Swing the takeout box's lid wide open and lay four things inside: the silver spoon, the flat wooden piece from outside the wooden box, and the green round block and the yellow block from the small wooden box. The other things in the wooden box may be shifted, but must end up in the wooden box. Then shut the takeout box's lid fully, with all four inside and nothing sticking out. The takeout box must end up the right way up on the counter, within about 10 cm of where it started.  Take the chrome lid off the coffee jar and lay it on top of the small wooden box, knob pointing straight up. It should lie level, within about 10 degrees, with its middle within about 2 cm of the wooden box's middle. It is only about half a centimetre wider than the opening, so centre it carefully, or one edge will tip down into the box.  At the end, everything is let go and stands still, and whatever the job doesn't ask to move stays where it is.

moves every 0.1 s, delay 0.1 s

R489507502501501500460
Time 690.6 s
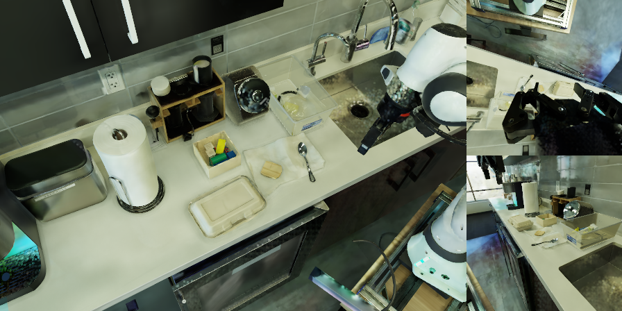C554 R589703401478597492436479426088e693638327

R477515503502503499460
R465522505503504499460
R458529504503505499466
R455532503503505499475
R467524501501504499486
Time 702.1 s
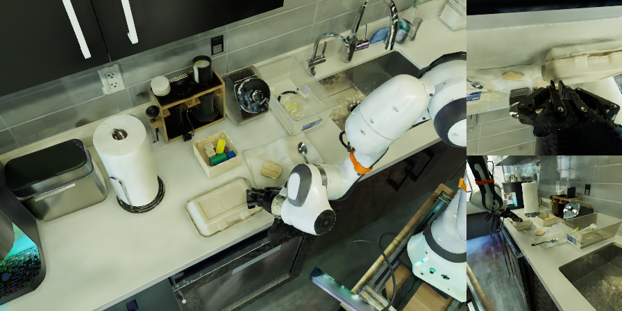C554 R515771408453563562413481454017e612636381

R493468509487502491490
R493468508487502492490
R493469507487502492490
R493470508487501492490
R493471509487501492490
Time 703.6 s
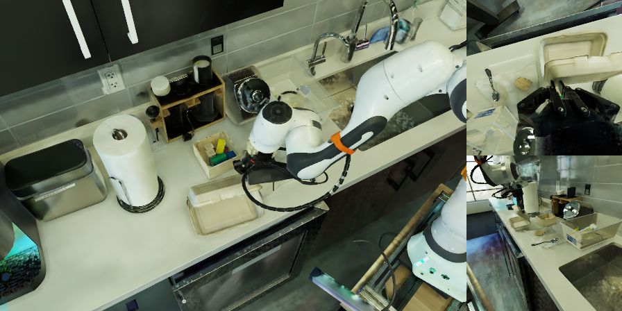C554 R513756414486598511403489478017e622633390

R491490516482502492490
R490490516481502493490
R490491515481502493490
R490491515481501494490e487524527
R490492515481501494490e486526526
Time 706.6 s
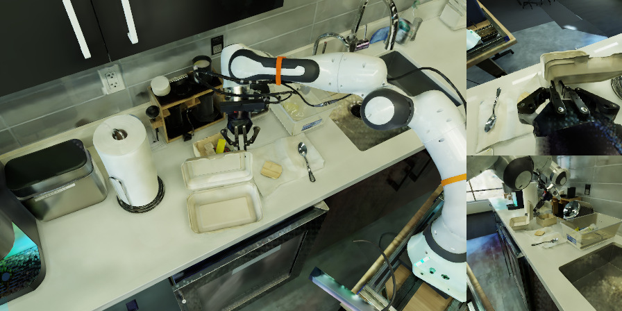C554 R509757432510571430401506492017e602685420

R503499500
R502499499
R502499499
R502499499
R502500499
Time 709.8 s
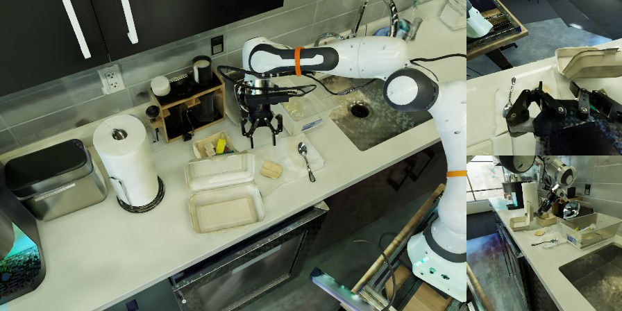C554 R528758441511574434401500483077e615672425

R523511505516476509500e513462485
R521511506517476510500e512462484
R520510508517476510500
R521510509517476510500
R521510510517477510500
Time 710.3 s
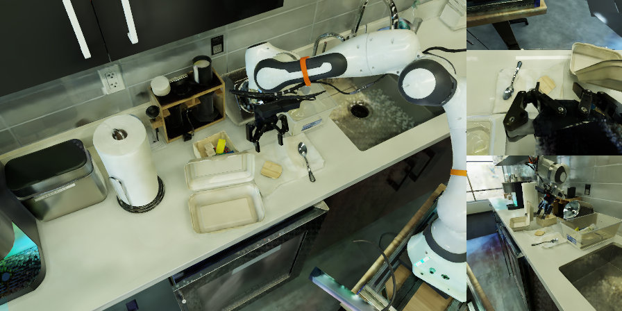C554 R533763443516586451410492458084e620661422

R518510508517477511500
R515510505517476511500
R511509502517476511500
R508507499517476511500
R504506497517476511500
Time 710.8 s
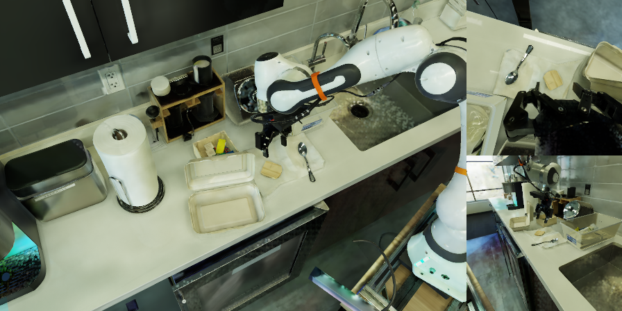C554 R538770444513595471425490434084e625652417

R501504496516476511500
R500500497513482508500
R498498497511484507500
R495497499510485506500
R492497500510485507500
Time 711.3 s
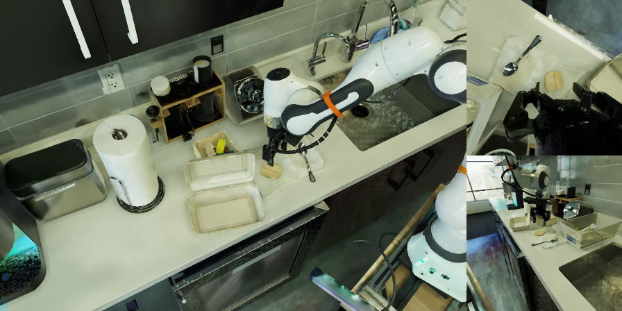C554 R540774441507599487442494419084e628645413

R491496501509487506500e500490488
R491496500509487506500e500490488
R491496501510487506500
R491495504509489505500
R492493505507492503500
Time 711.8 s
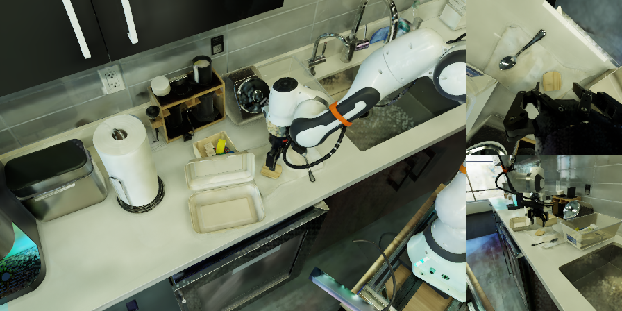C554 R540776439502600495453496412084e629643410

R491491506505494502500
R490491508505496502500
R489491508505496502500
R489492508504496501500
R491493506503497501500
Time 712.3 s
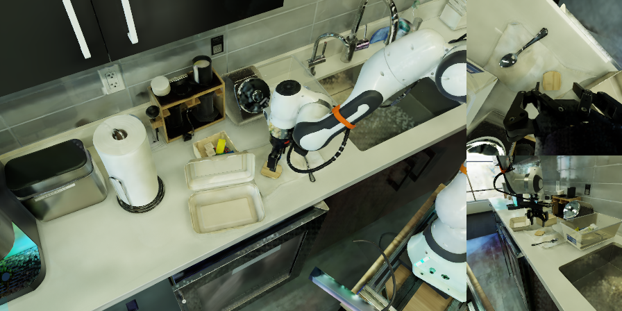C554 R540776439500600498456498410084e629642409

R492495504502498500500
R494497503
R496499502
hold
hold
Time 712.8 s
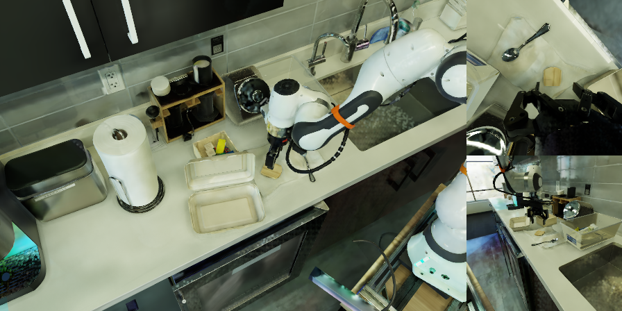C554 R537774440499600501459500409084e629641408

R501502500
R501502499
R501502499
R500501499
R500501499
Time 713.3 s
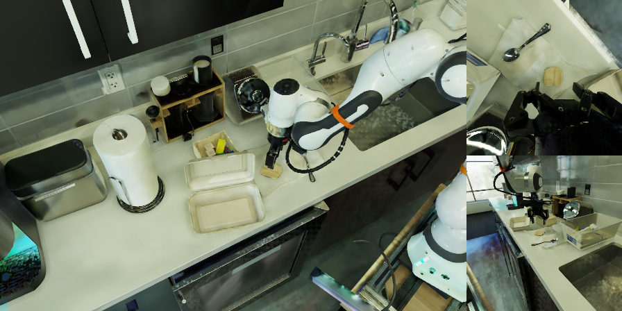C554 R538774441500600501459501409084e629641408

hold
R499501499
R499501499
hold
hold
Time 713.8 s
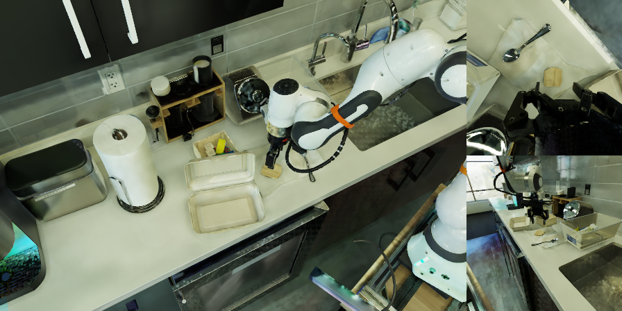C554 R538775441500600501458501409084e629642408

hold
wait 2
R498512499
R497523499
R497524500
R496528501
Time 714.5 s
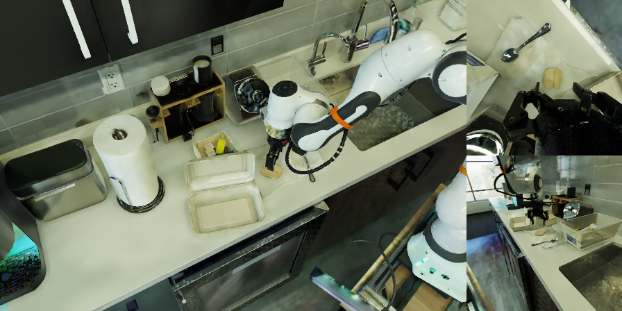C554 R538777440501600500460501408084e628643410

R495527503
R494522503501502503500
R494520503501502503500
R495517503502502503500
R495515503502503502500
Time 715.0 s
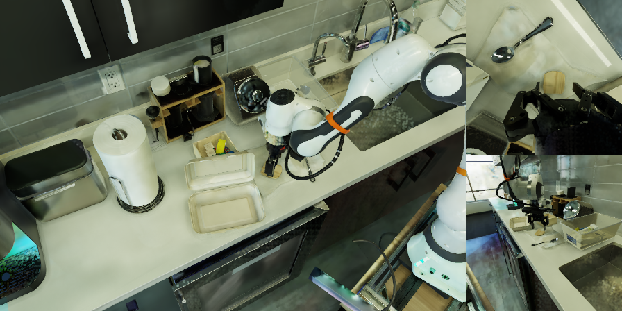C554 R538786440502600499461500408084e625648414

R495511502502503502500
R495510501501503502500
R496510502501503502500
R497511502501503503500
R497512502501503503500
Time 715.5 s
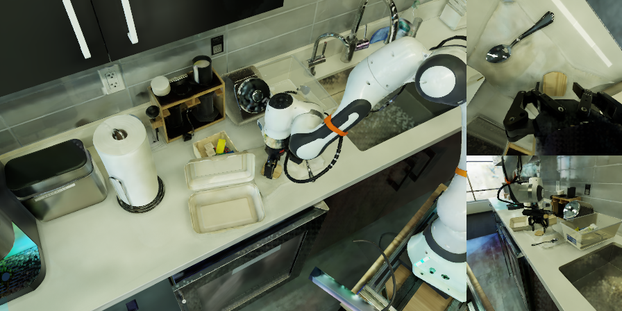C554 R538789440502600499461500408084e624650415

R497510502501503503500
R497507502502503502500
R496504502502503502500
R496502502502503502500
R496502501501502502500
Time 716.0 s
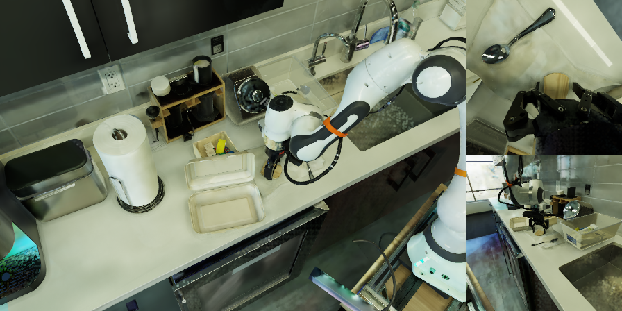C554 R538792440501600499461500408084e623652416

R497502502501502502500
R498502501
hold
hold
hold
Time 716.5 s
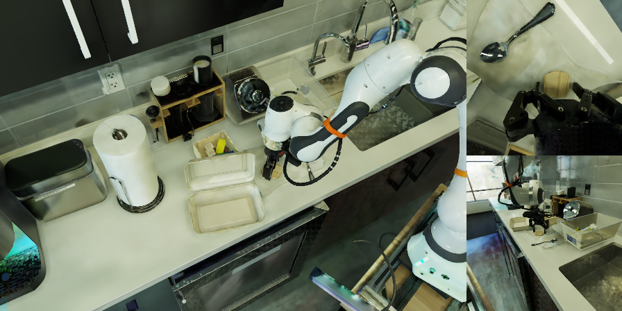C554 R536792441500600500459500409084e623652416

hold
hold
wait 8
R501499501500500500460
R501499501500500500460
R501499501500500500460
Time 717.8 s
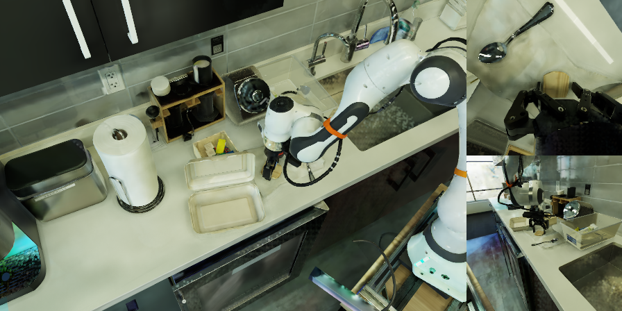C554 R536792441500600500459500409076e622652416

R501499501500500500460
R501499501500500500460
R501499501500500500460
R501499501500500500460
hold
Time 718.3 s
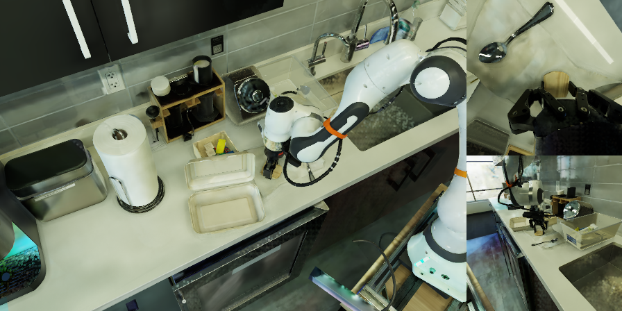C554 R537792441500600500459500409063e623651416

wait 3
R500486499
R500473499
R500462498
R502456496
R505467494
R506480493
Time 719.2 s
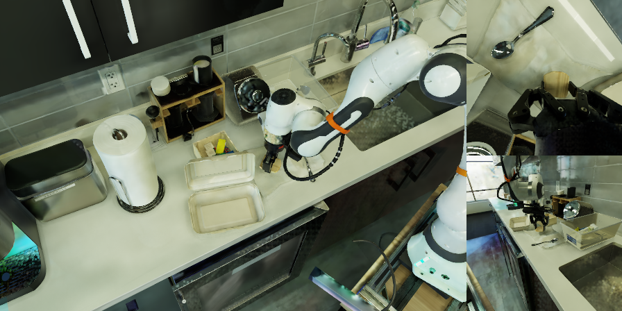C554 R535783443498600502458501409063e625648413

R506491492498499498490
R505497492497499498490
R503499493497499498490
R502498495
R500498497
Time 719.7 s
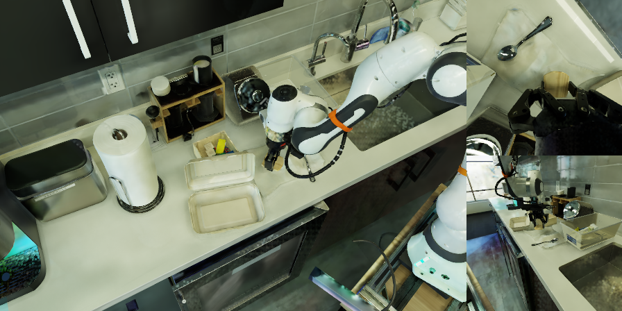C554 R537780441499600502459501409063e627645411

R499498499
R499498501
R499499502
R499499502
R499500501
R498500501
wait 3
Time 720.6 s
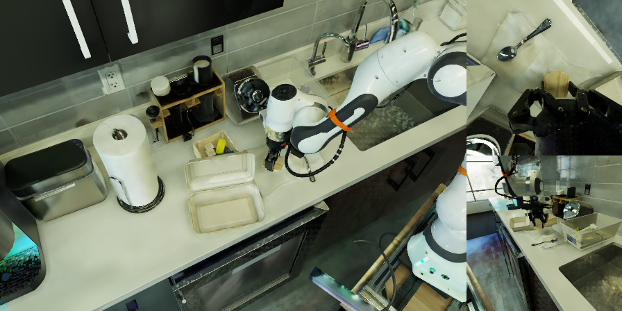C554 R537779441500600501459501409063e627644411

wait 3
R504494492500504501490
R509488484501507502490
R513485471502513502490
R518483461504517503490
R518485461505518503490
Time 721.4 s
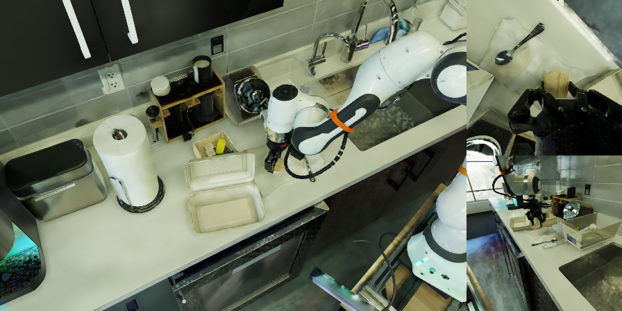C554 R537777436499600500454500411063e627642408

R513485459505519503490
R507484458505520503490
R500484458504519503490
R496483456504519502490
R493482456504520502490
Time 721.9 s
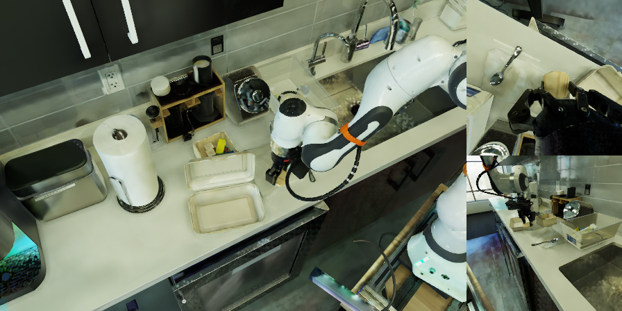C554 R539773421499600503436501423063e628634397

R492483458504520502490
R486484461504522503490
R481485464505523502490
R483489473504519502490
R474493484504519502490
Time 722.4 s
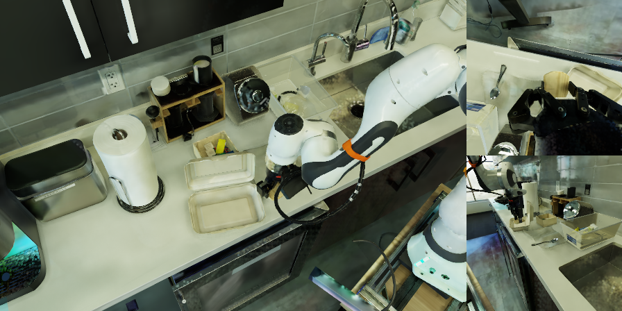C554 R532767404498600506420502440063e626631388

R465496496504520502490
R462499503504519502490
R456505505503519502490e469519510
R452510506503519502490e464524512
R451513507503518502490
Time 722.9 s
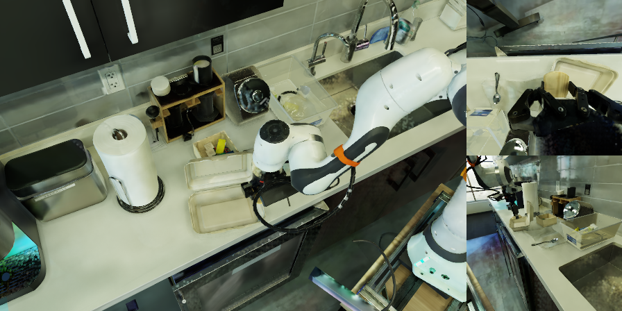C554 R521764401497599510409502459063e620633387

R452524507503517502490
R455534507503516502490
R466534507502513501490
R477542506502509500490
R486543506502505500490
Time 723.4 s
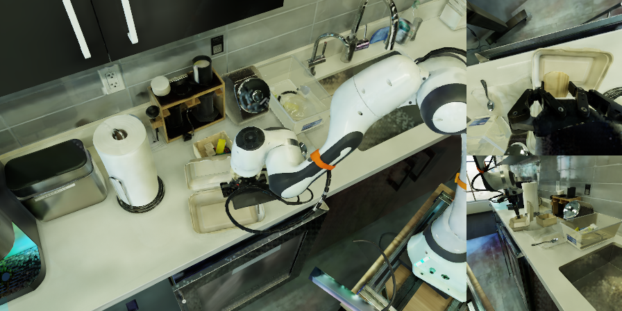C554 R507770402497599512403500476063e609641390

R491542506502503500490
R493532504502502501490
R492528503502502502490
R492525503502502502490
R493524503502502503490
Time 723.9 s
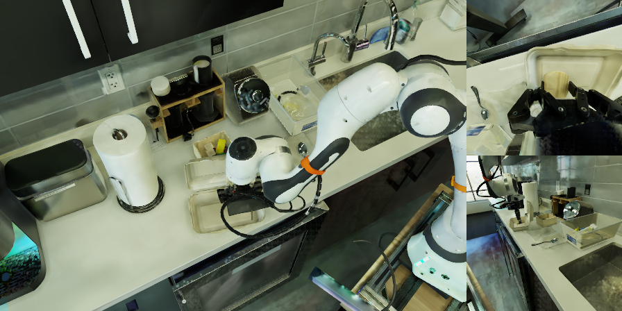C554 R506780403500599513402503479063e603648394

R494522502502501503490
R494521502502501503490
R495520502502501502490
R495519502502501502490
R495519502502501502490
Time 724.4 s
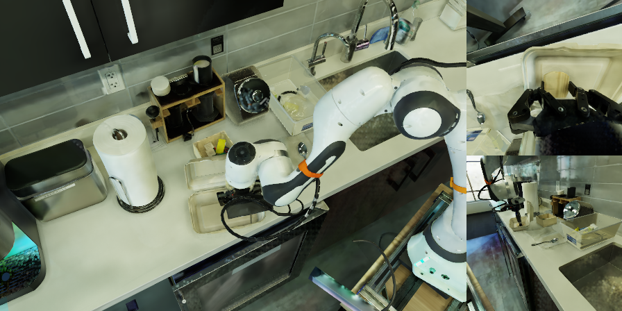C554 R505785403500599513402503479063e601651394

R495518502502501503490
R495516502501501503490
R495513501501501503490
R495511502502501503490
R495510502502501502490
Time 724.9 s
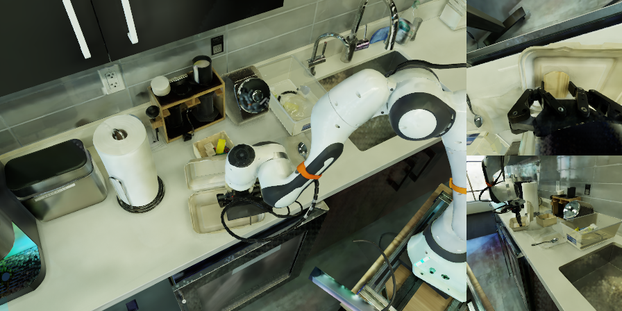C554 R505788403500599513402502479063e600652395

R496509502502501502490
R496509501
R497509501
R498507500
R499503500
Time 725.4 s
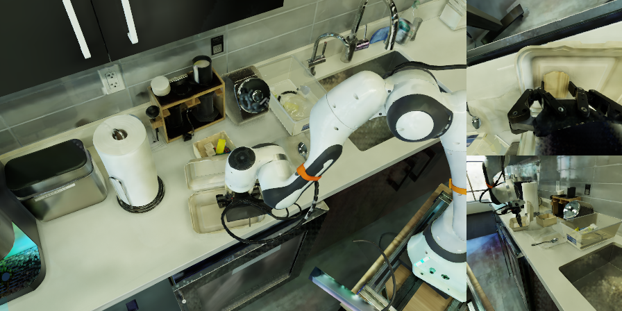C554 R504790403498599514402501480063e599653395

hold
R500498501
R500498501
hold
hold
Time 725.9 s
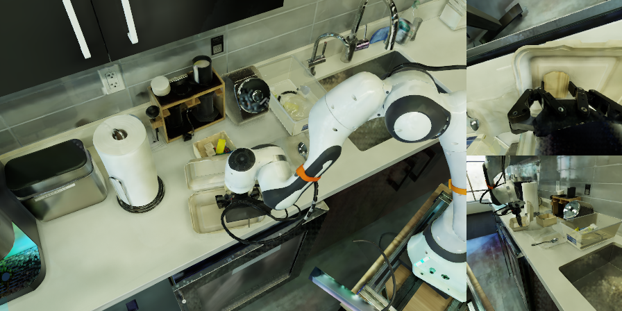C554 R504790403498599515402501480063e598654395

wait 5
R502499500500500500515
R502499500500500500515
R502499500500500500515
R502498500500500500508
R502488500
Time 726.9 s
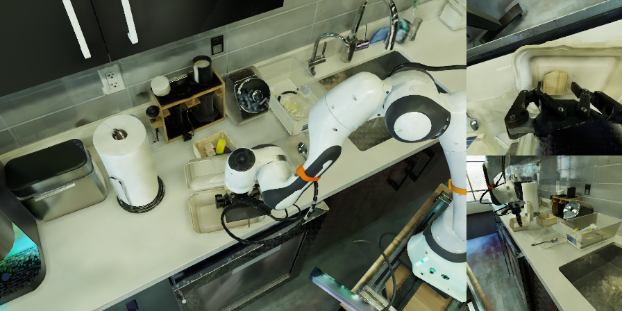C554 R504790403498599515402501480078e599654395

R502477500
R502459499
R505446498
R525445502498500498460
R543450509496499497460
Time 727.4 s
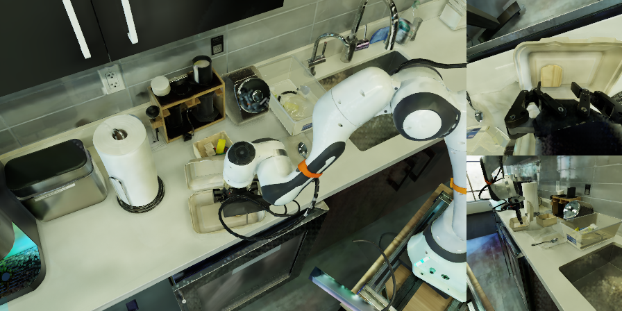C554 R502780404496599516402499481076e602649393

R557468514496499497462
R562483516496499497472
R561494513496499497483
R543498504496499499492
R539499504495499500500
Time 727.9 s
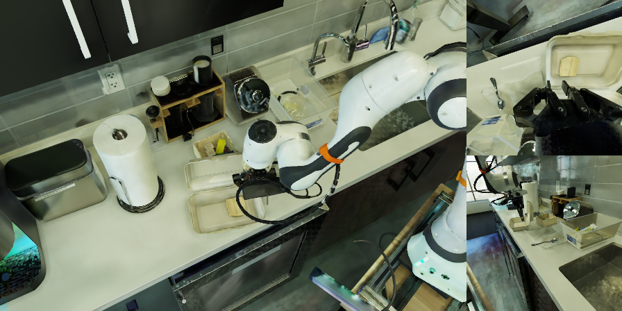C554 R519771411499599515402501482036e615638391

R538497506495498501500
R542497511495498501500e525483489
R533496509496498501500
R532495514497499501500
R531496518497499501500
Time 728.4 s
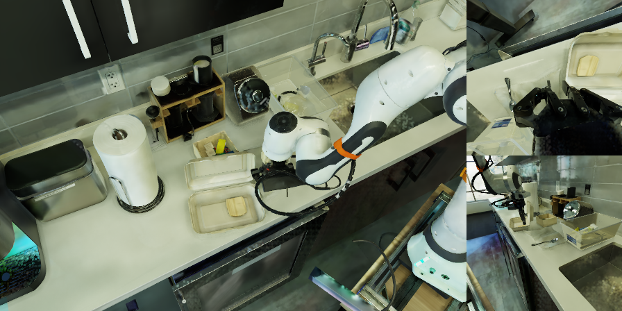C554 R532772416500599511402502482036e622633390

R534497524496499501500
R526497519497498501500
R525498522497498501500
R525498523497498501500
R528498527496499501500
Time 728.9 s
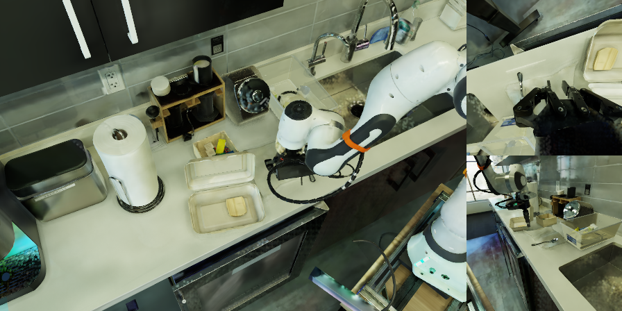C554 R544772425501600508402502483036e627631389

R521498521497499501500
R523498523497498501500
R524498523497498502500
R528498527497498502500
R521498521497498502500
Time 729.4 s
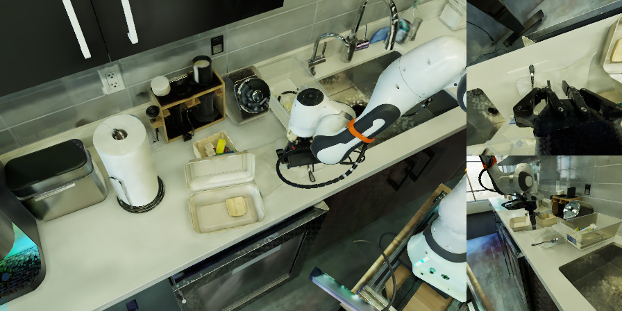C554 R554773435502600505401502483036e631630391

R521498521497499502500
R519498519497498502500
R519498519498498502500
R518498518498498501500
R514498514
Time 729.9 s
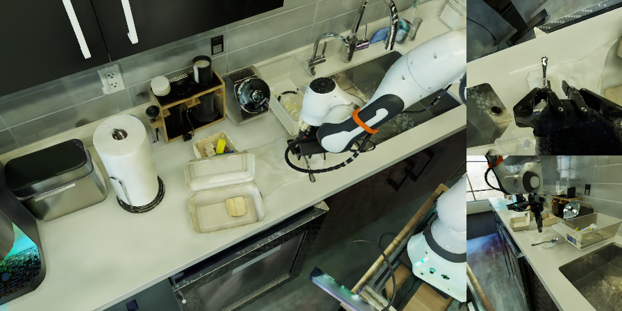C554 R564773444502600503401502483036e634630392

R510497510
R508497507498499502500
R506497506498499502500
R506497506498498502500
R505497506498498501500
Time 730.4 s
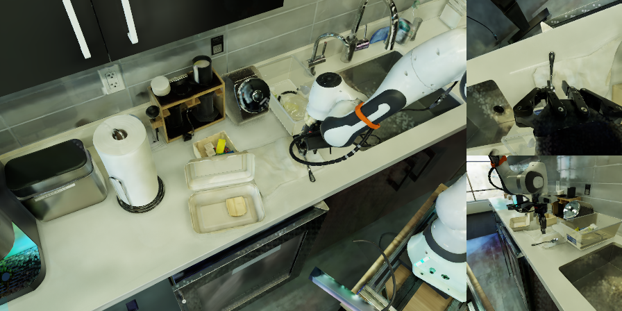C554 R569773448502600503401502484036e636630393

R505497506
R505498505
R503497504
R501497502
R499497500
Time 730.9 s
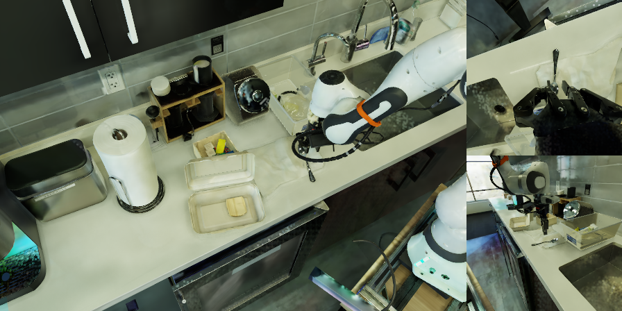C554 R571773451502600502401502483036e637630394

R498497499
R498497499
R498497499
R499497500
R499498499
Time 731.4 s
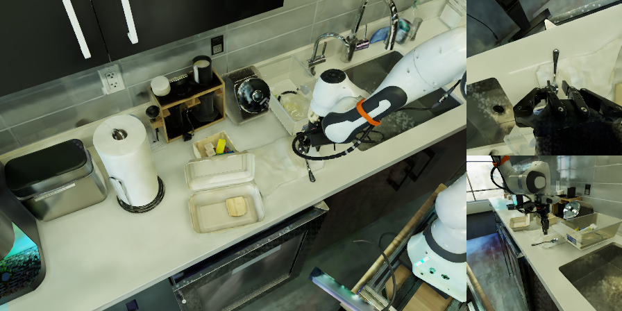C554 R571773451501600501402501482036e637630394

hold
hold
hold
hold
hold
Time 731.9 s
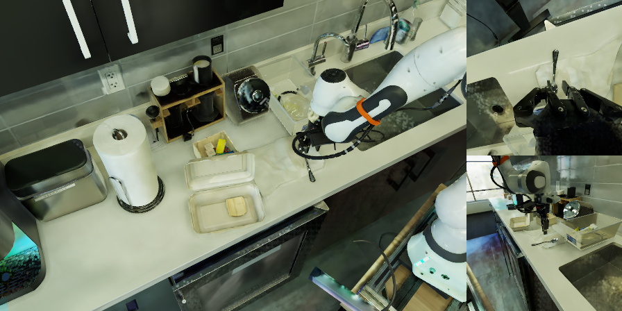C554 R571773450501600501402501482036e637630394

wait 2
R497512501
R496524501
R495525501
R494531503500501501500
R492532505
R491529505
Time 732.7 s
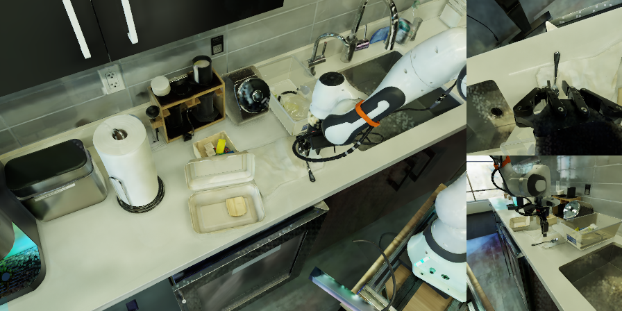C554 R572777449501600499402501481036e636631397

R491528505
R491526504502502501500
R492523504503502501500
R493519504503501501500
R494518504
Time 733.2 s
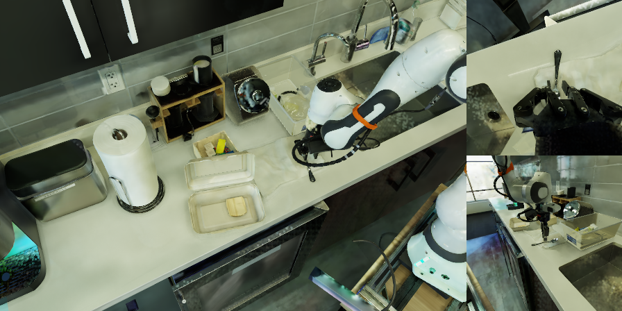C554 R571784450501600499402501482036e634635402

R494517504
R494518504
R494519503
R494518503
R494515502
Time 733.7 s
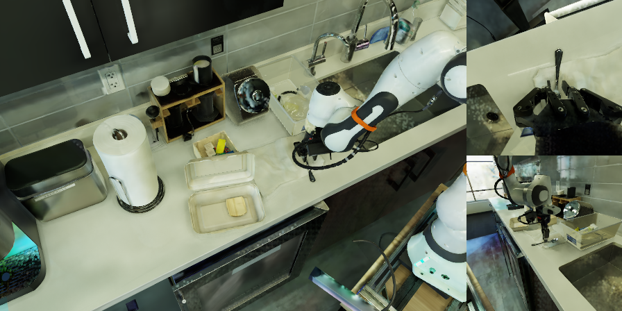C554 R571787450501600499402501482036e633637404

R494513503
R495511503
R495510503
R495509502
R496509501
